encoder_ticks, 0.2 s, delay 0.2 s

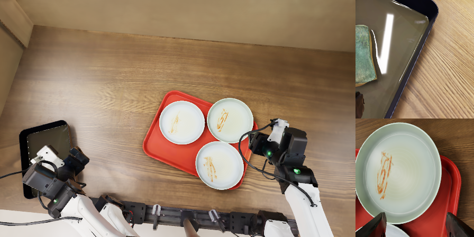R joints -2 64 32 -19 -14 14, 296 -217 123, 62 23 -75, -7 -94 -34, 50. L joints 62 45 22 -27 18 4, 156 429 117, 57 39 -72, 72 -66 21, 93. Camera 74 51 924, 31 2 -95, 9 -100 1
2024,2774,2414,1829,1887,2209,50,2755,2562,2299,1736,2254,2096,93

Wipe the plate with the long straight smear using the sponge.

2007,2951,2579,1709,1847,2215,39,2790,2716,2394,1754,2146,2125,93
